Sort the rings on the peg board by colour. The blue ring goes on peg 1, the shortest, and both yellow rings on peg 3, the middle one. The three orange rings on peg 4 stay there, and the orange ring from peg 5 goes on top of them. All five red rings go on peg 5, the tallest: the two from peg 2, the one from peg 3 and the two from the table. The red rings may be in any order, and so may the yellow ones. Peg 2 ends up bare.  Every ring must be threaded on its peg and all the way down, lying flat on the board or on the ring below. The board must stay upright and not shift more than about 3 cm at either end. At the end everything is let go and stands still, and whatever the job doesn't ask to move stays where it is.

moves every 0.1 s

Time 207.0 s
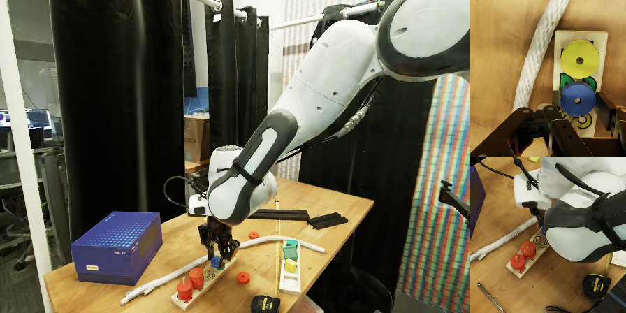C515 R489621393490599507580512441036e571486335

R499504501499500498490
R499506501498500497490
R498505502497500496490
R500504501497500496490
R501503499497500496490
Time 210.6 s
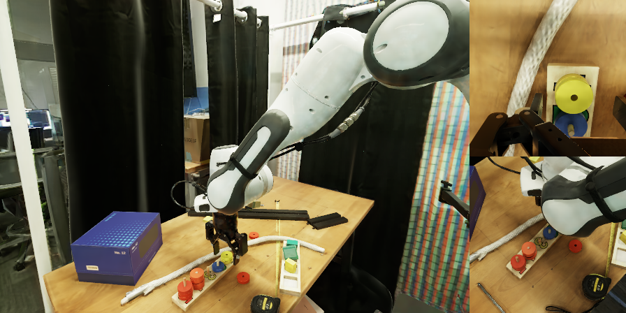C515 R496623398501600499579499438070e571488338

R501492509
R500492507
R498493504
R497493503
R497492503
R497492503
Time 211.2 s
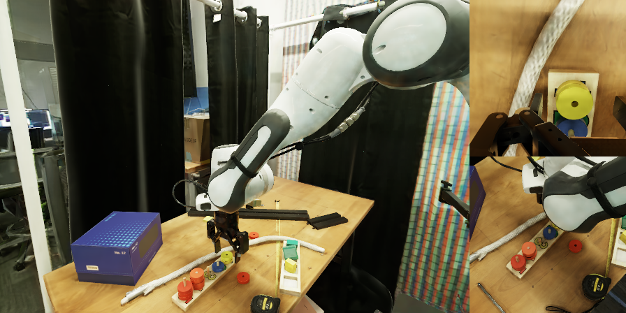C515 R497623400501600499579499439070e571488339

R497493502
R499494501
R500496500
R501496499
R502497499
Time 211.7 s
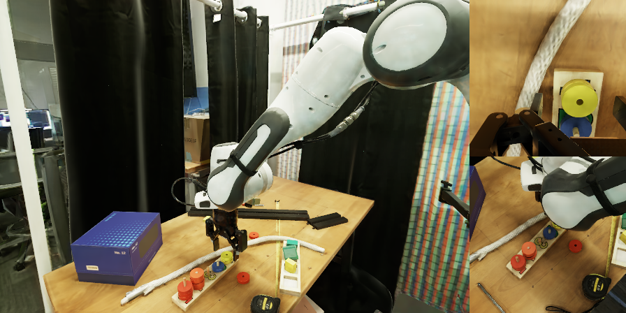C515 R496622400500600500579500439070e571488339

R502497499
R502498498
R502500498
R502500498
R502501498
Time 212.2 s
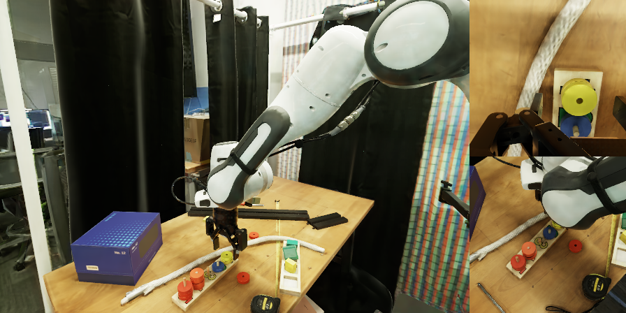C515 R496621400500600500579500439070e571488339

R502501498
R502500499
hold
hold
hold
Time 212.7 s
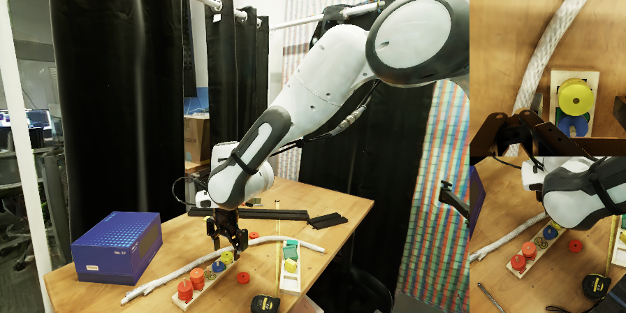C515 R496621400500600500579500439070e572487338

hold
hold
R499501500500500500480
R499501500500500500480
R499501500500500500460
R499501500500500500466
